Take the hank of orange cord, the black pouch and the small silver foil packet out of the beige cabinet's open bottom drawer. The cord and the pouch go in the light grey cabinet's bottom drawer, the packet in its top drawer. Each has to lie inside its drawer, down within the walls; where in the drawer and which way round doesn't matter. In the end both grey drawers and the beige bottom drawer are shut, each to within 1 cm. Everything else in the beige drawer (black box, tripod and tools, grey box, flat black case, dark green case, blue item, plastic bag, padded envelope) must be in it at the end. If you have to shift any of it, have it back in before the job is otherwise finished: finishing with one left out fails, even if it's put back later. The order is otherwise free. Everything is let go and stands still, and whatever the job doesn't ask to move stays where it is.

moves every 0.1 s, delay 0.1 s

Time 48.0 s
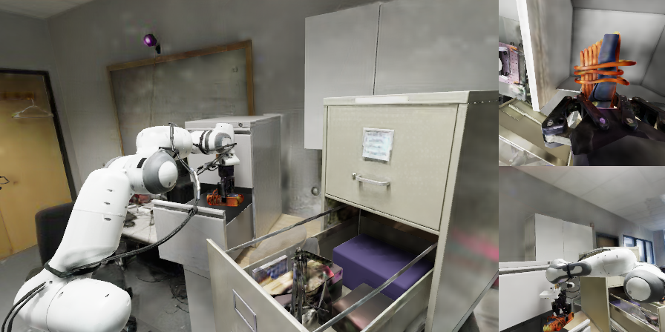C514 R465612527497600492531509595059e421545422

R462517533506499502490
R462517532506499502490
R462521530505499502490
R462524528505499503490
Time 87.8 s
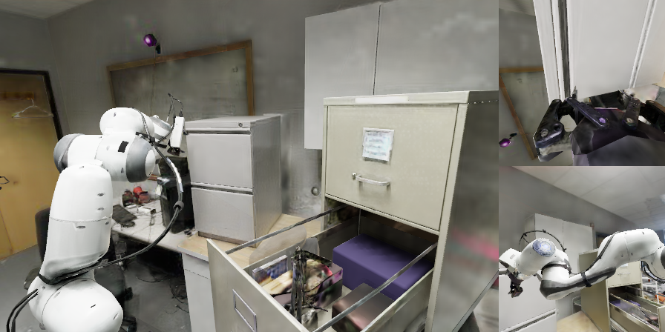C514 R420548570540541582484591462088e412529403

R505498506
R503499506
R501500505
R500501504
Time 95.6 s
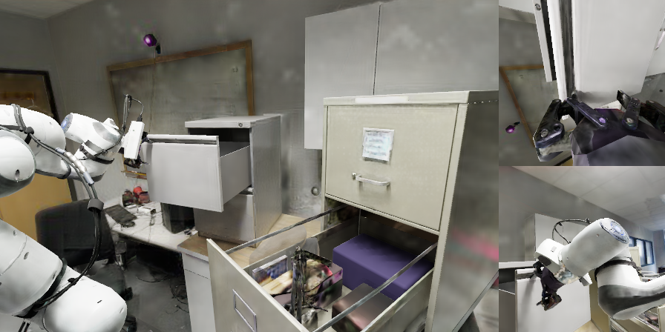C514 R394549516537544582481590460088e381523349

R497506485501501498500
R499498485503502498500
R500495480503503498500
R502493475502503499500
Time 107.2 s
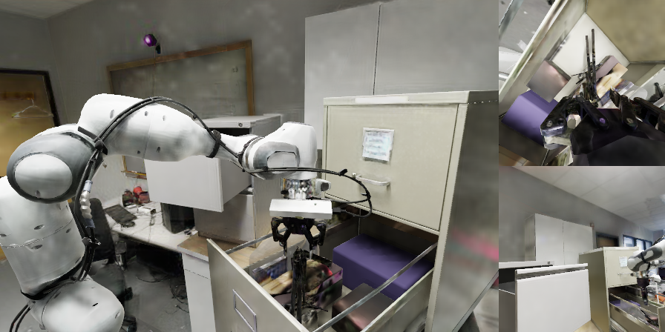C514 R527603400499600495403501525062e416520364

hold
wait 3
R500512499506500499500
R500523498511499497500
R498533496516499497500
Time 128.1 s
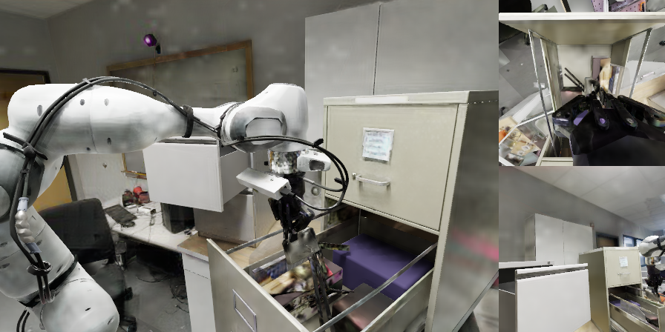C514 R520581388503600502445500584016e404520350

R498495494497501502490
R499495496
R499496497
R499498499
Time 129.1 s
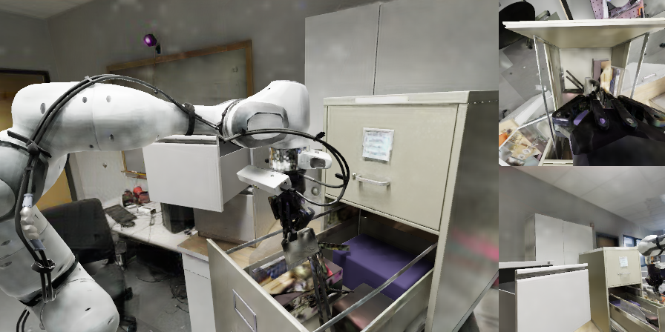C514 R519580386501600499446501584016e405520352

R491476535506507501490
R490472543508508502490
R489471544508509502490
R490472543508509502490
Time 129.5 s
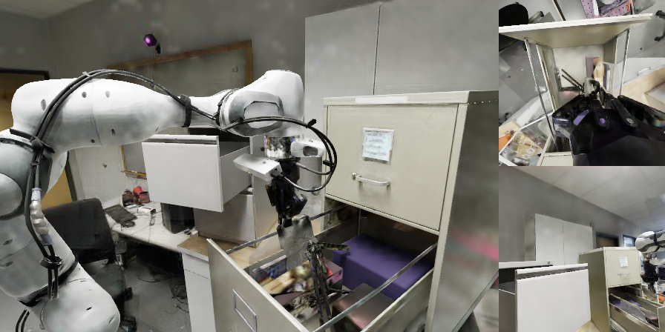C514 R516572397501600504453497588016e405520353

R490472543508509502490
R490473543508509502490
R490474544508509503490
R490475544508509503490
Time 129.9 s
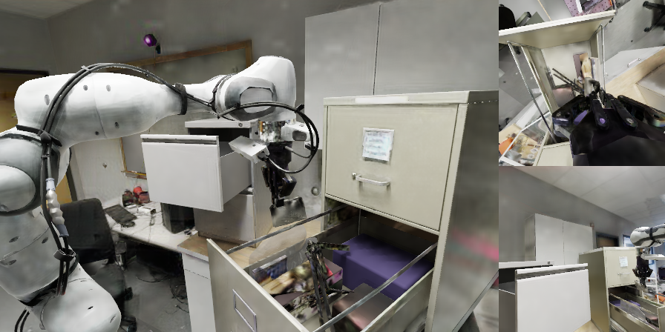C514 R513563410501599511463490592016e406520355

R490476545508509503490
R490476545508509502490
R489478546508508502490
R488478546509508502490
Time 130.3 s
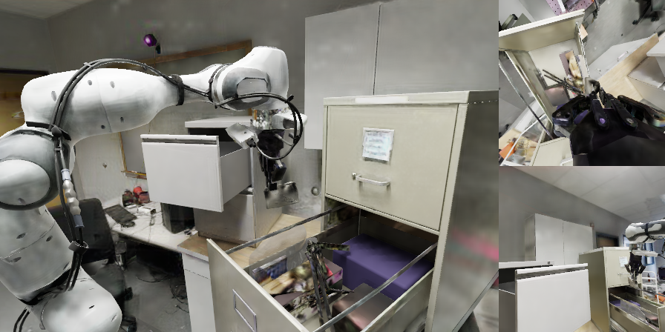C514 R511558422501599516470485594016e407519358

R488480546509508502490
R489481546509507502490
R490482548509507502490
R491483550509507501490
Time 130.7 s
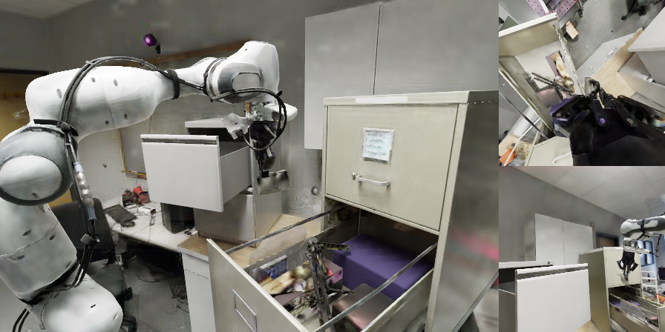C514 R506552434501598522477479595016e408519360

R492483550509507501490
R493483551509508500490
R493483551509508500490
R493483551510508500490
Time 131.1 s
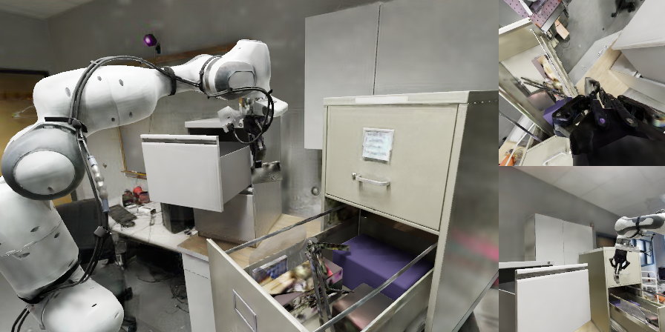C514 R502548448502596527483474595016e409519363

R493482551510507500490
R493482552510507500490
R493482551510508501490
R493482552510508501490
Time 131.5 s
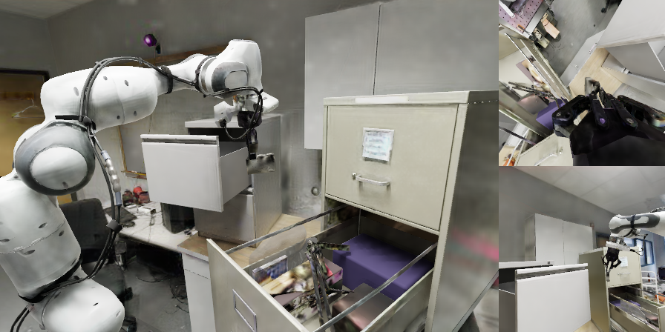C514 R499544462503595533490468594016e410519367

R493482552510508501490
R493481551510507501490
R493481551510507501490
R493480552510508500490
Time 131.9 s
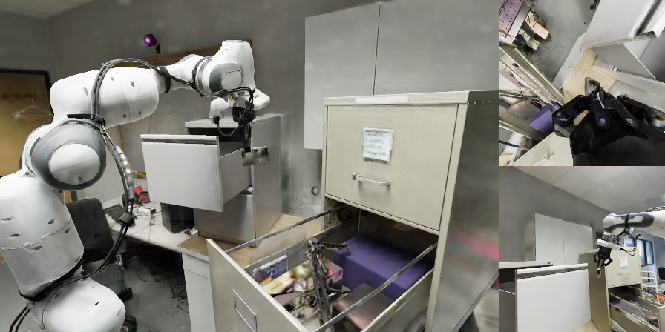C514 R495540477505592539497462592016e411520371

R493481551510508500490
R493480552510508501490
R493480552510508501490
R494480552510507501490
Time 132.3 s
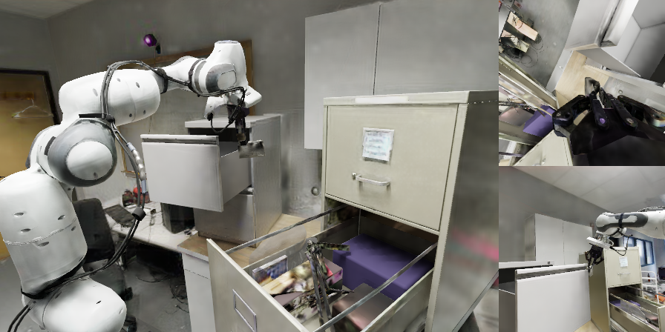C514 R491537489508590543503457590016e412520376

R493480552510507501490
R493479553510507501490
R493479552510508501490
R487481549509508502490
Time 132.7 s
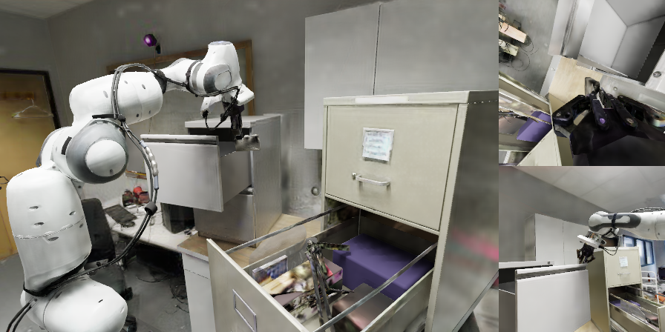C514 R488533503511587548509451587016e414522382

R481482546507508502490
R479484543505507502490
R474485537503507502490
R470488531501507502490
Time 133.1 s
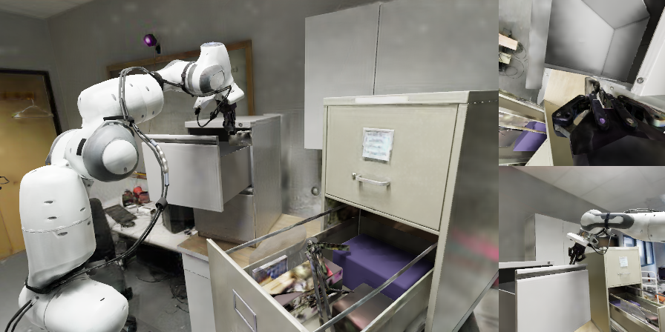C514 R478530516511586550516449584016e414523389

R467491526499507503490
R464493523497507503490
R463494522496507504490
R464496522496506504490
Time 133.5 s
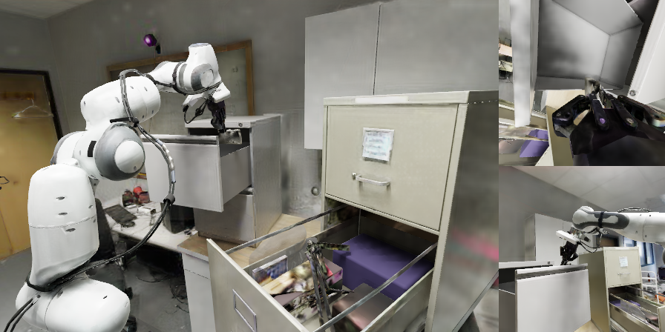C514 R465529523510588546523453585016e414526395

R468505523496505507490
R471514524496505509490
R475520523496504511490
R478527523496503513490
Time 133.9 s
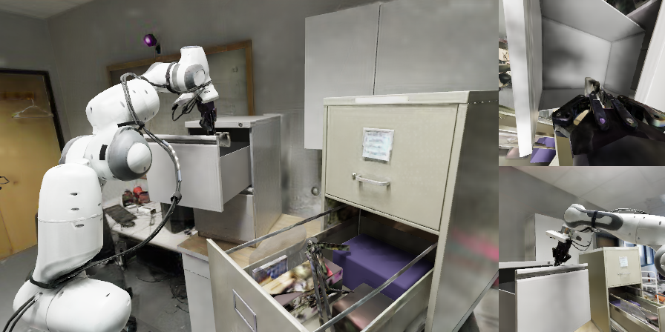C514 R456535529505591540531460587016e414529402

R480531522497502516490
R482532521497501517490
R484534518497501517490
R485535516497501517490
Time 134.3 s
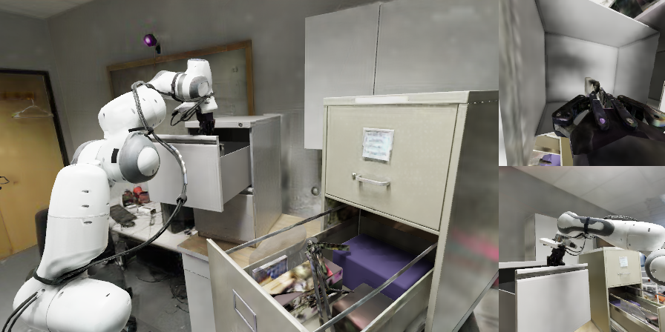C514 R451546534493593536536469588016e416532407

R486534515497501516490
R491536508494502513490
R497538501491502509490
R500538497489502507490
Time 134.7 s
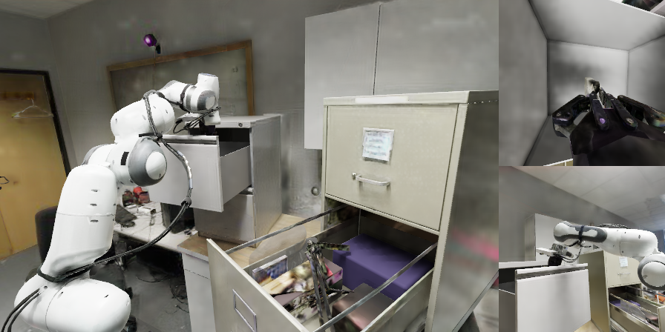C514 R448561536483595527541482590016e419536413

R503537494488502505490
R506534494489502503490
R509529495490503502490
R510524495491503501490
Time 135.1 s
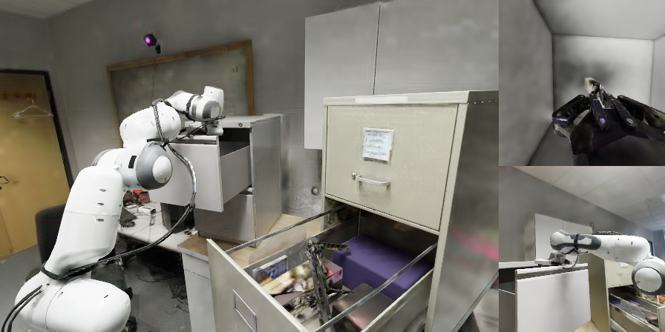C514 R448573534479597515542495591016e420540416

R509513498495502500490
R508509499496501500490
R507507499497501499490
R506507499497501499490
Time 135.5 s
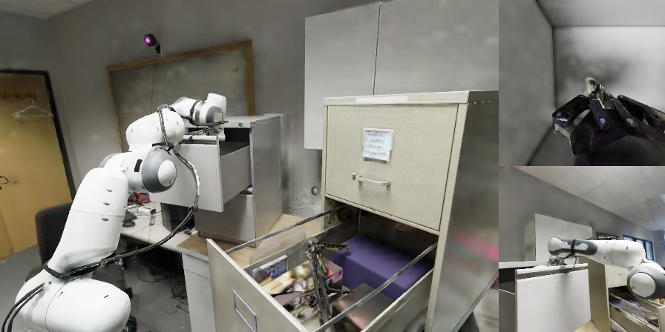C514 R450579532479598508543502590016e421543419

R506507500
R505503500499501500490
R504502500499501500490
R504503500498501499490
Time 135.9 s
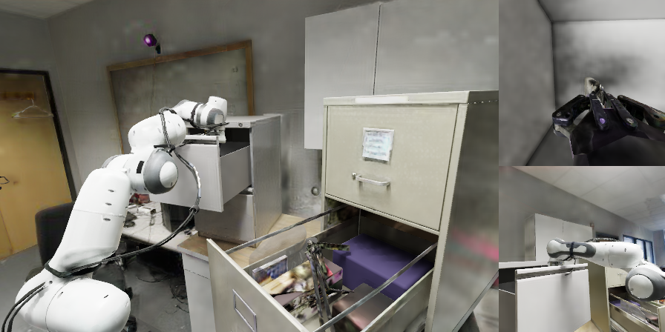C514 R450581532479598506543504590016e422544420

R504504500
R504505501498501499490
R503502502e502507506
R502500502
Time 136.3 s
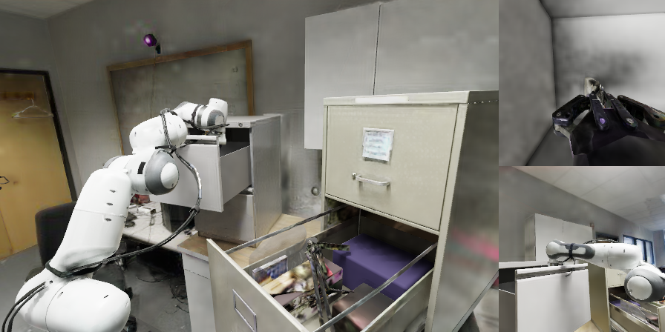C514 R451584531480598503543507590016e422545421

R502497503501501500525
R502496502501501500525
R502496502501501500524
R502496502501500500516
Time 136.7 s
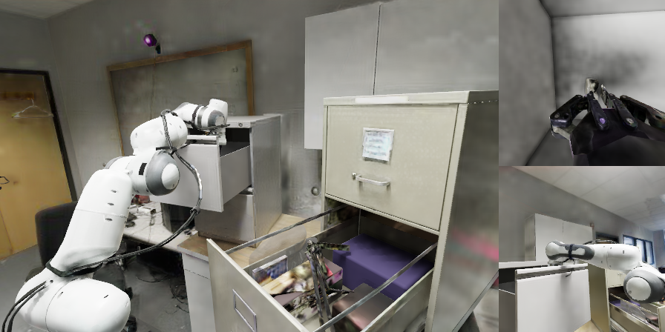C514 R451584531480598503543506590033e422546422

R502497502501500500507
R502498502
hold
hold
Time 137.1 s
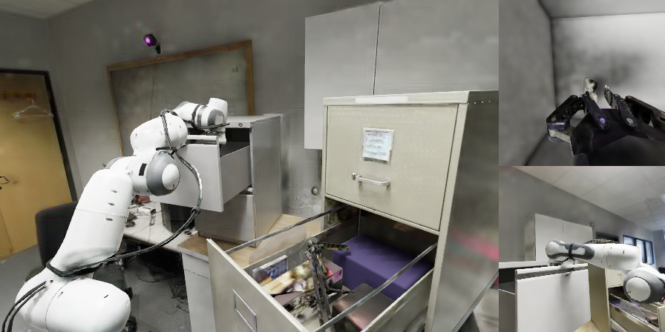C514 R451583532480598503543506590040e422546422

hold
hold
hold
hold
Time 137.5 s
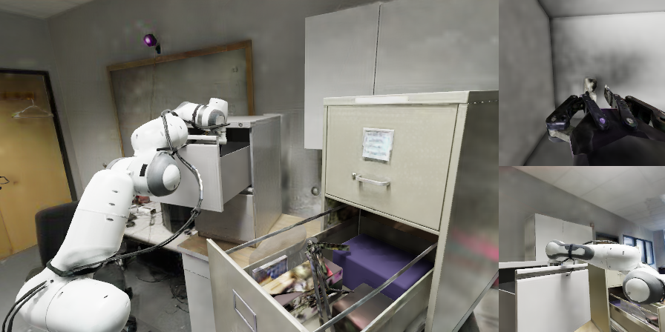C514 R451583532480598503543506590040e423546422

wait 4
R498477505507501500500
R498453510515502500500
R497432515521503500500
R497420514525504500500
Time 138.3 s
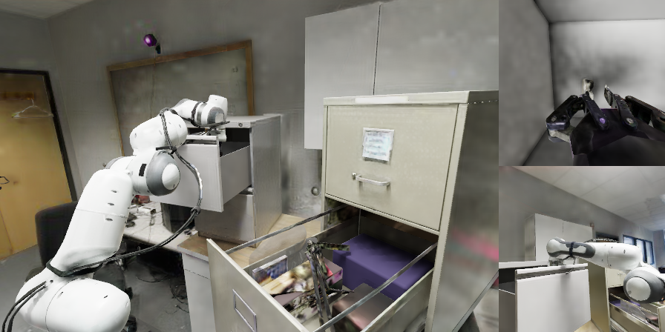C514 R451571536481597516545493589040e422543419

R501418508523503496494
R504421502521503493494
R509426494516501487485
R514429488513500483490
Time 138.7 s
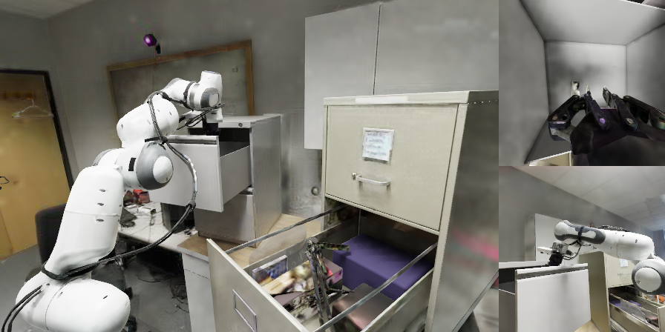C514 R453545536489593536545472585028e419537413

R517431483511498478482
R517431481511497475491
R510443476510495475488
R503455471509493477500
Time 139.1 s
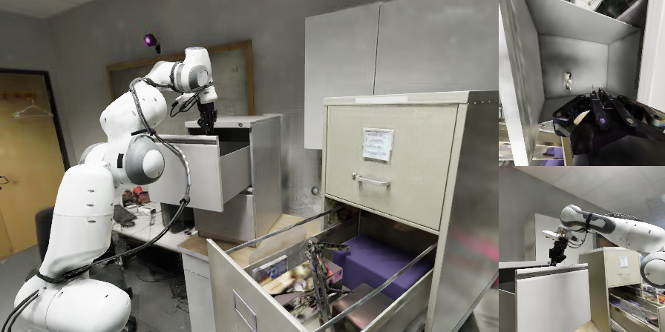C514 R457527531507590544537457582014e416531406

R493474463507491479500
R486490455506490481500
R481500449505489482500
R476508445504488483500
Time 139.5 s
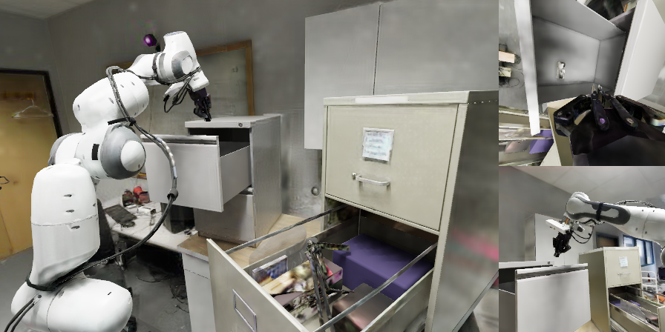C514 R455516521521583552521444580010e409523388

R473512443504487483500
R470514443504487483500
R469514444504486482500
R469514444504486482500
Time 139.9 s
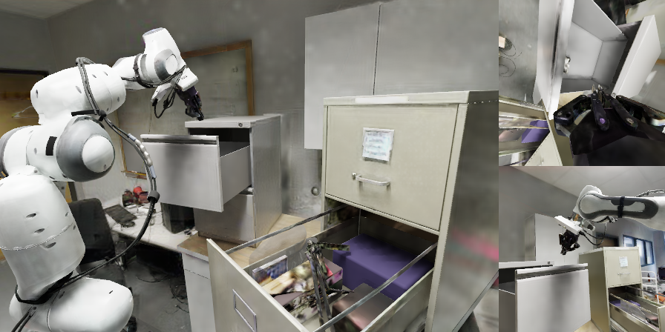C514 R449515509526579556507441580010e403519369

R470514446505487482500
R471515447505487482500
R470516448506486481500
R471517450506486481500
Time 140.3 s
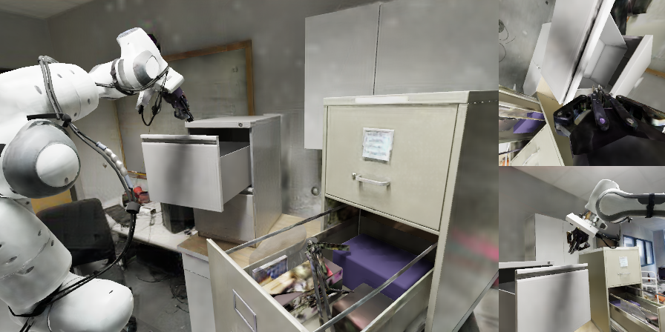C514 R442515496530573562490438578010e399521350

R474531459505488484500
R478545468504490487500
R482552477503492489500
R485557486502493491500e488518463
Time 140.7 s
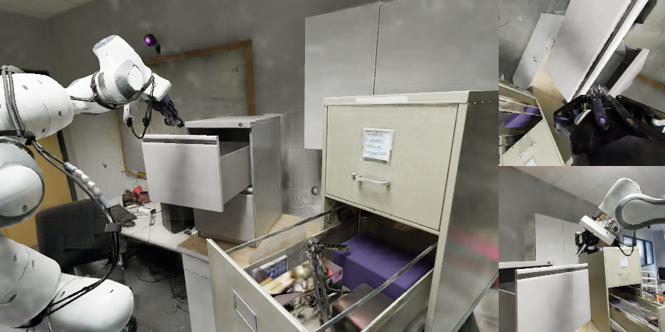C514 R436523486533567566478437575010e395525334

R487559492501494493500
R490558495501496494500
R495554500502497494500
R498550505502497495500
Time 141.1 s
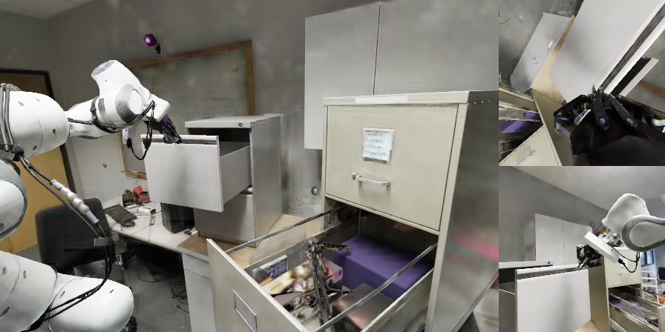C514 R434536486531567567475438574010e394527330

R502537512502498495500
R505524517502498495500
R505514518502499495500
R505509518502499496500
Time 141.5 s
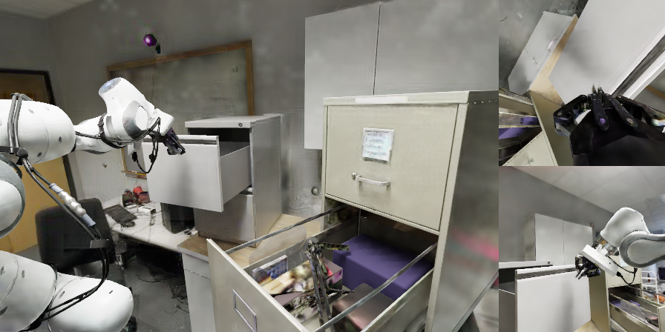C514 R435544490532567568474438574010e394526331

R504506517501499496500
R504503517501498496500
R505502519502498496500
R506503522502498496500
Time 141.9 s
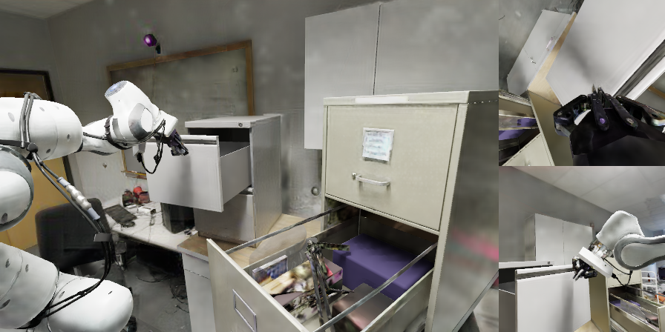C514 R437545494532567568474438574010e394524336

R511503531501498496500
R515503541501498496500
R517503545501498496500
R520503552502498495500
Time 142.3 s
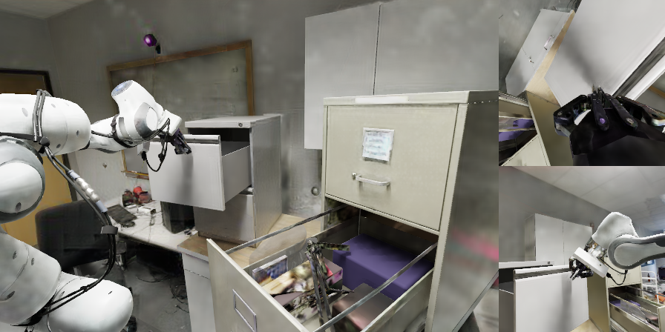C514 R440545499532567567475438574010e396522342

R522503556502498495500
R523503558502497495500
R523503559501497495500
R524503560501497495500
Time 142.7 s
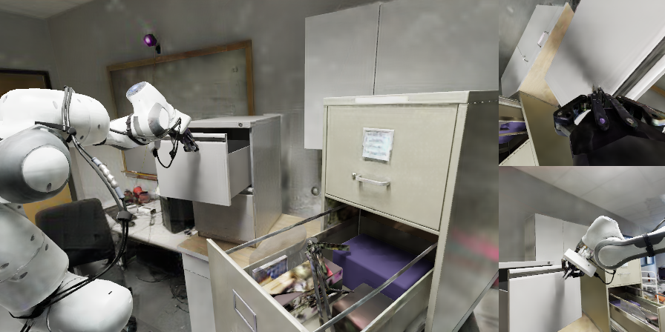C514 R446545512532567567475437574010e399520354

R524503559501497495500
R524503560502497496500
R524503560502497496500
R523502560502497496500
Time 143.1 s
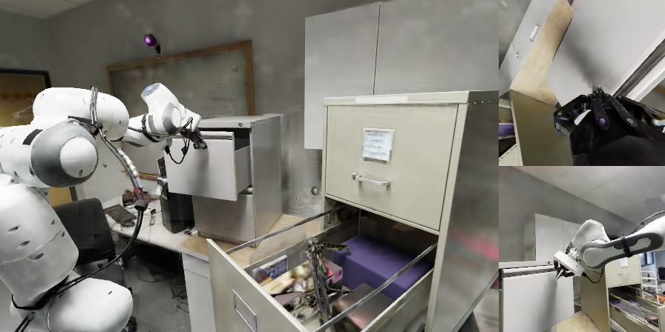C514 R453545526533567567475438574010e403519370

R522502560502496496500
R522501560502496497500
R522501560502496497500
R522501560501497497500
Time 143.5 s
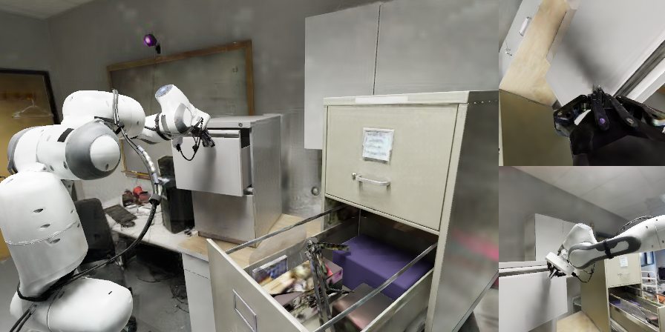C514 R459546538533566567474438574010e406521382

R522501560501497497500
R521501557501497497500
R518501549501497497500
R515501542500497497500
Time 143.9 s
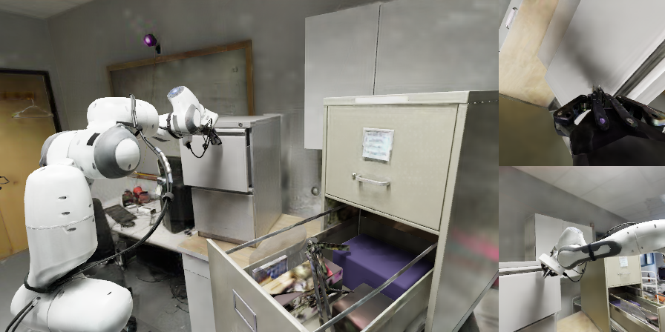C514 R465546551533566568474437573010e410525395

R511501533500497497500
R508500527500497497500
R505500521500497497500
R504500518500497498500
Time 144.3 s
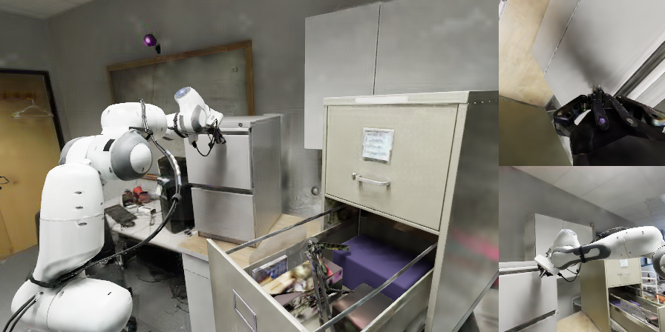C514 R468546558533565568474437573010e412529403

R503500515500497498500
R502500514500497498500
R502500513500497498500
R502500513500497498500
